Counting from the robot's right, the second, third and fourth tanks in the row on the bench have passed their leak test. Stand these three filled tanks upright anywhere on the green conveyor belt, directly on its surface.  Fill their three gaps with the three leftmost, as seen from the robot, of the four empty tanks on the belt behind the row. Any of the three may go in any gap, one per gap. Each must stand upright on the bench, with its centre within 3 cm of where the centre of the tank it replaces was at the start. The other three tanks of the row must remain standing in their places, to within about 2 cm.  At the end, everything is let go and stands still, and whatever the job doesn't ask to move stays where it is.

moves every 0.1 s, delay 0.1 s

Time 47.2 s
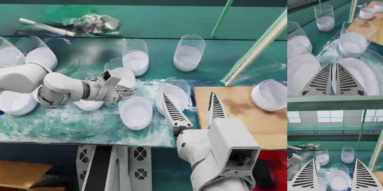C563 R529587290499536593600501501119e532612162 L488656330554576537553503416013e355577293 E500530

L499495501
L501489501
L504484501
L508473502
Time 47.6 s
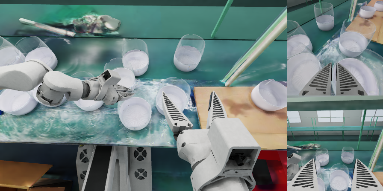C563 R529587290499536593600501501119e532612162 L487656329553577536553503415013e356576294 E500530

L509465503
L506457504502499498490
L502452504502498498490
L500450504502497499490
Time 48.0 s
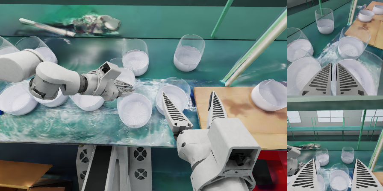C563 R529587290499536593600501501119e532612162 L488644329553577536554502416014e357569295 E500530

L499450504502496499490
L500449505502496499490
L500449505502496498490e500455493
L500449506502496498490e499451490
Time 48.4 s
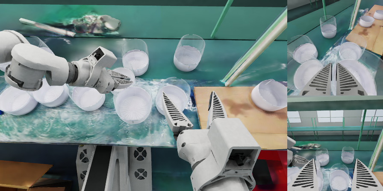C563 R529587290499536593600501501119e532612162 L487628329550577538558503419014e357558294 E500530

L498445508503495498490
L493448513503493498490
L487453517502493498490
L491469513502495498490e494472486
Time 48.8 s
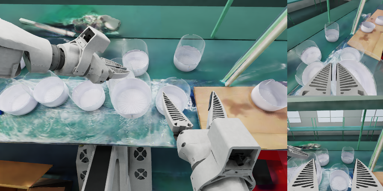C563 R529587290499536593600501501119e532612162 L484612330548577542563503422014e357544291 E500530

L497484508502498499490e497480491
L502488503
L503490503
L502492502
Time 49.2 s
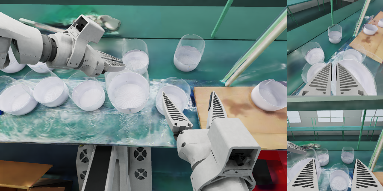C563 R529587290499536593600501501119e532612162 L482608333547577544565504424014e356538288 E500530

L502493501
L502494501
L501496501
L501497500
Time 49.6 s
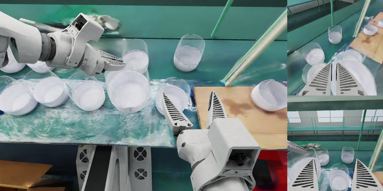C563 R529587290499536593600501501119e532612162 L482606333547576544565504424014e356538288 E500530

L501498500
hold
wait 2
L494495505500498500490
L487491509500497500490
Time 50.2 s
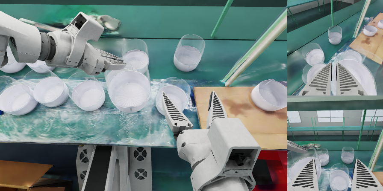C563 R529587290499536593600501501119e532612162 L482606333548576544565503424014e355537287 E500530

L478490518501495500490e488484485
L471493522501494501490e485482482
L470492524501493500490
L471495524501493500490
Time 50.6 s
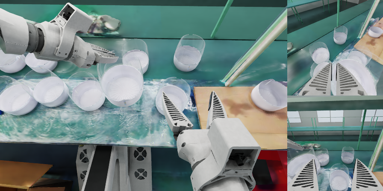C563 R529587290499536593600501501119e532612162 L474603339544576548571503429014e351533282 E500530

L469501522500494500490
L468502523500494501490e487493485
L468503524500493501490e489491485
L470495524501494500490
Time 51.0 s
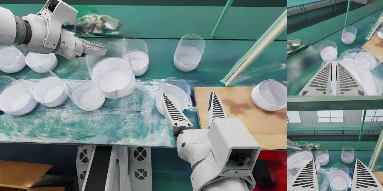C563 R529587290499536593600501501119e532612162 L461604348539577551576503436014e346532278 E500530

L471494525501493499490
L468501523500493500490
L468502522500494501490
L468502523500494501490e492498491
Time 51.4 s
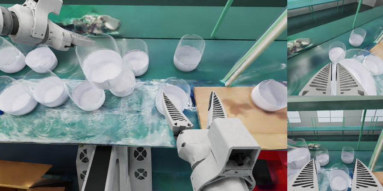C563 R529587290499536593600501501119e532612162 L450602357535575555582503443014e341532274 E500530

L469503522500494500490e493498491
L470498522500494500490
L469498523500493500490
L468501522500494501490
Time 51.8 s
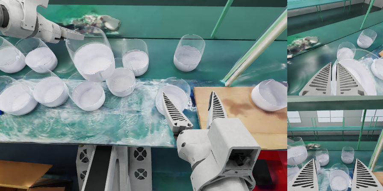C563 R529587290499536593600501501119e532612162 L438602366531576558587503451014e339532271 E500530

L469501521500494501490
L469502521500494501490
L469503521500494500490
L468503521499494500490
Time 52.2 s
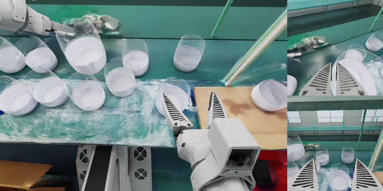C563 R529587290499536593600501501119e532612162 L426601375525575561591504458014e337533270 E500530

L469504521499493501490
L469503521500493501490
L470503521500494501490
L470504520499494500490
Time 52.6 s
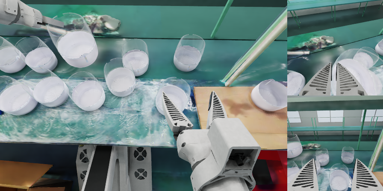C563 R529587290499536593600501501119e532612162 L413602384519575563594504467014e336534270 E500530

L470507519499494500490
L471510519499494500490
L472517517499493501490
L473521516499493501490
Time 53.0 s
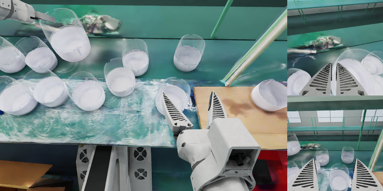C563 R529587290499536593600501501119e532612162 L401604392513575564597503476014e336535270 E500530

L478526514500493500490
L481529513500493500490
L483534509499494500490
L484535508499494500490
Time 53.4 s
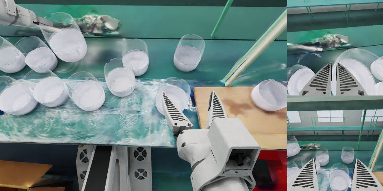C563 R529587290499536593600501501119e532612162 L392614398507576565599503485014e336539272 E500530

L485534508500494500490
L485534508500494500490
L485535507500494500490
L485535507500494500490
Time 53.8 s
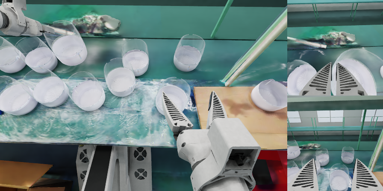C563 R529587290499536593600501501119e532612162 L386627402502576565600503494014e336545275 E500530

L484535508500494501490
L485534508499494501490
L489535507499496500490
L492532506e502520506
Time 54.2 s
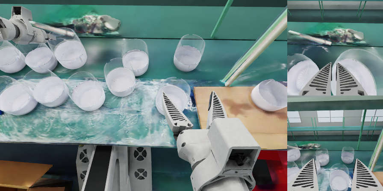C563 R529587290499536593600501501119e532612162 L379640405496576565600503502014e337551278 E500530

L495523503500499500490e500516503
L499522498
L501521498
L502517500
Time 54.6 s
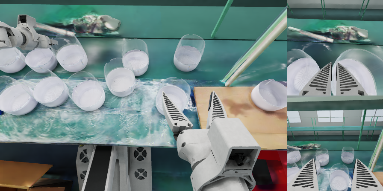C563 R529587290499536593600501501119e532612162 L377649406495576565600503504014e337556279 E500530

L502514500
L501512500
L501508500
L502506499
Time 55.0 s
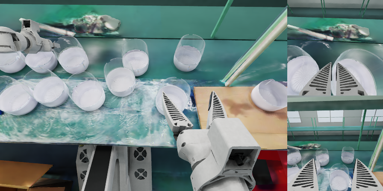C563 R529587290499536593600501501119e532612162 L377654406495576565600503504014e338558280 E500530

L502506499
L502507499
L503507499
L502506500
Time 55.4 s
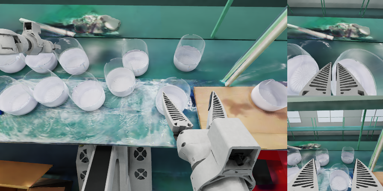C563 R529587290499536593600501501119e532612162 L377656406495576565600503505014e338559281 E500530

L502506499
L501506498
L501505497
L501505497
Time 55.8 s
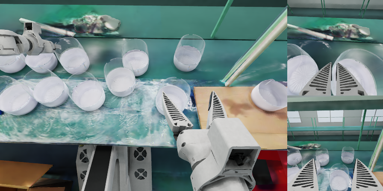C563 R529587290499536593600501501119e532612162 L377656407495575566600502505014e338560281 E500530

L501505497
L501505497
L501505497
L502505497
L501504497
L501504497499500501540
L501504497499500501540
L502504496499501501540
L500504496499500501526
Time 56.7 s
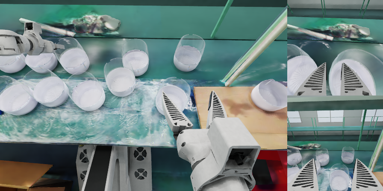C563 R529587290499536593600501501119e532612162 L377656407495575566600503505051e338560281 E500530

L500495494499500500517
L501486493499500500507
L499473492
L499467491
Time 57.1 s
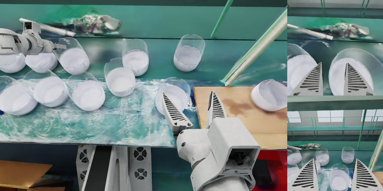C563 R529587290499536593600501501119e532612162 L377654405495576565600503505071e337558280 E500530

L497464490
L496464490
L488467492501498501500
L481470493501497501500
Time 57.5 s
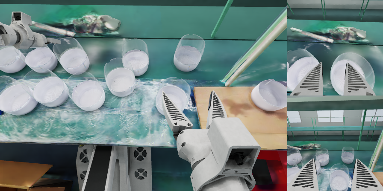C563 R529587290499536593600501501119e532612162 L376641401494576565600503505071e334553275 E500530

L472481495500495502500
L466489498500494502500
L464496499500494502500
L462499500500493502500
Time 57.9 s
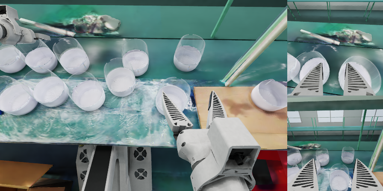C563 R529587290499536593600501501119e532612162 L366634400489575565599505512071e331551271 E500530

L462501500500493502500
L462501500500493502500
L461501500499493502500
L462500501499493502500
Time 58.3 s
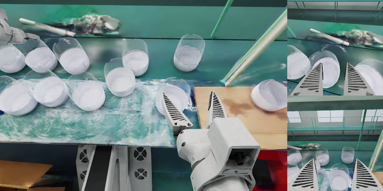C563 R529587290499536593600501501119e532612162 L352635400481575563598507521071e330551269 E500530

L462500500500493502500
L462501500500493503500
L476500500500496502500
L480500500499497501500
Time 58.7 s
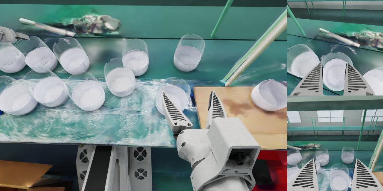C563 R529587290499536593600501501119e532612162 L338635400474575561595510529071e329551268 E500530

L478501499499496501500
L477501499500496501500
L487500499
L488500499500498501500
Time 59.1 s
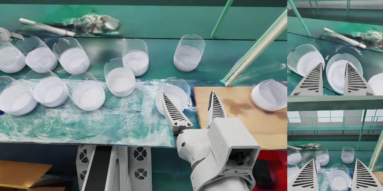C563 R529587290499536593600501501119e532612162 L331636400470575559594511533071e329551268 E500530

L488501500499498501500
L487501500499498501500
L491500499500498501500
L493500499
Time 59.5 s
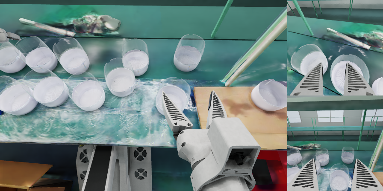C563 R529587290499536593600501501119e532612162 L326636400468575558593512536071e329551268 E500530

L493500499
L493501499499499500500e503494501
L492501499e503493502
L495492504501498500500
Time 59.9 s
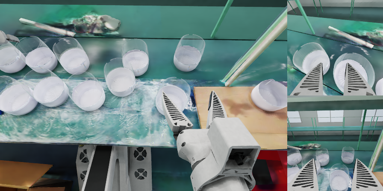C563 R529587290499536593600501501119e532612162 L323638399467576556592513537071e329551269 E500530

L497495502
hold
hold
hold
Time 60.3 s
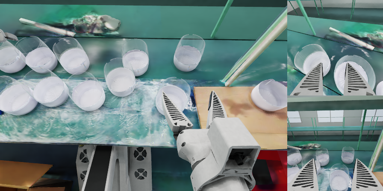C563 R529587290499536593600501501119e532612162 L322636400466575556592513538071e330550269 E500530

hold
L501514499
L501529498
L502530497
L500525501
L498522505
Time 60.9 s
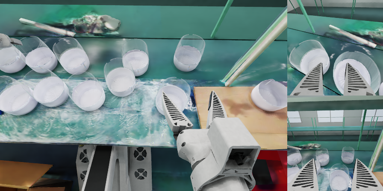C563 R529587290499536593600501501119e532612162 L322645400466575556591513538071e330553270 E500530

L498521505
L499517504
L499514503
L499511502
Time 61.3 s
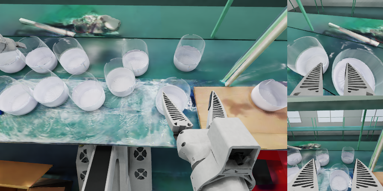C563 R529587290499536593600501501119e532612162 L322652402466575556591513539072e332555273 E500530

L499508501
L500506501
L500506502
L499506502
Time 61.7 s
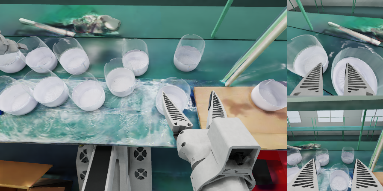C563 R529587290499536593600501501119e532612162 L321655402466575556591513539072e332557274 E500530

L499506501
L500506501
L500505501
L500503500
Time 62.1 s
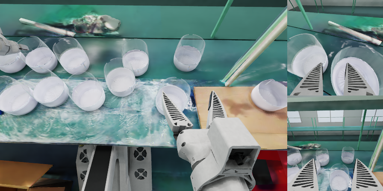C563 R529587290499536593600501501119e532612162 L321657403466575556591513539072e333558275 E500530

hold
hold
hold
L498501499500501500460
L497501499500501500460
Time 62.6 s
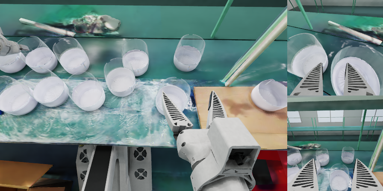C563 R529587290499536593600501501119e532612162 L321657403466575557592513538062e333558275 E500530

L495500498500500500460
L494500497500500500473
L496500497500500500483
L498500498500500501488
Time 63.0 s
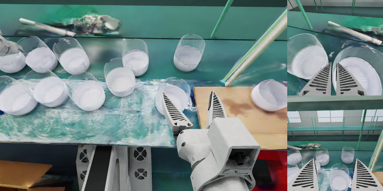C563 R529587290499536593600501501119e532612162 L320657403466575557592512538013e333558275 E500530

L499500498500500501488
L499500498500500500488
L499494498
L499488499
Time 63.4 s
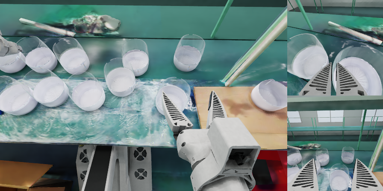C563 R529587290499536593600501501119e532612162 L319657403466575557592513538013e332558274 E500530

L500474500
L501463500
L503451501501502500490
L505445501500503500490
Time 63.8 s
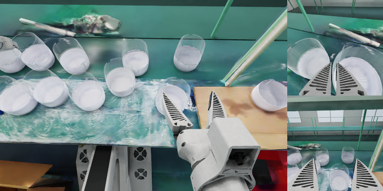C563 R529587290499536593600501501119e532612162 L320648402466575557592513537013e331554272 E500530

L505441501501504500490
L505441501501505500490
L506442500501505500490
L506441501501505500490e500485492
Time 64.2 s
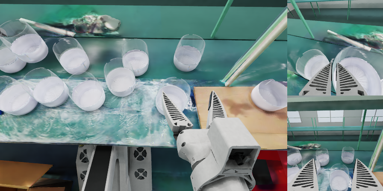C563 R529587290499536593600501501119e532612162 L322627402470575558594514532013e331546268 E500530

L513444498501506500490e500486492
L517454492500507500490
L513471495500505500490
L506485500
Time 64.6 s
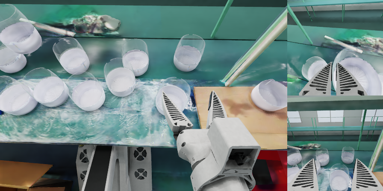C563 R529587290499536593600501501119e532612162 L326608401474575561596513524013e331540265 E500530

L502496500
L501497500
L501498500
L501498500
L501498499
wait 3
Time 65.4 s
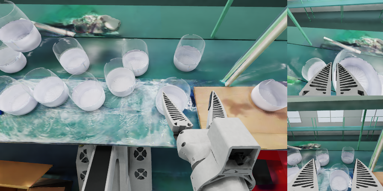C563 R529587290499536593600501501119e532612162 L328606401475575561596513523013e331539265 E500530

hold
L507495496500501500490
L514490493500503500490
L523490489500505500490
L528493486500506500490
L531496484501506500490
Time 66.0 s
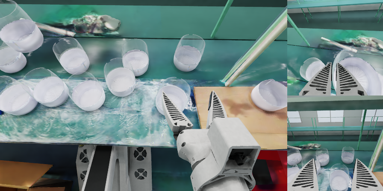C563 R529587290499536593600501501119e532612162 L335603397478575562598513518013e330538263 E500530

L531498483501506500490
L531498484500506500490
L531498485500506500490
L531498485501505500490
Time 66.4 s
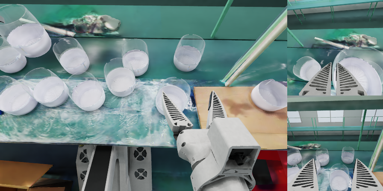C563 R529587290499536593600501501119e532612162 L348603391484575564599513509013e327539259 E500530

L531498485501505499490
L532498485501506499490
L531498485501506500490
L531498484500505500490e500492494
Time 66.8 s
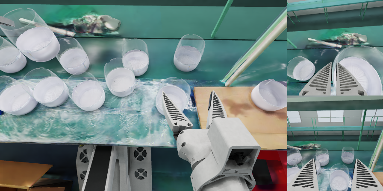C563 R529587290499536593600501501119e532612162 L362603385490575565599513500013e326539257 E500530

L532498484500505500490e501490495
L533491487502506500490
L534495486502506500490
L533499484500505500490
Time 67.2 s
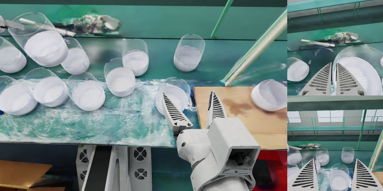C563 R529587290499536593600501501119e532612162 L375603379495575566599513492013e326537255 E500530

L532499484500505499490
L533498485501506500490
L533499485501506500490e505488499
L534499485500506500490e506485499
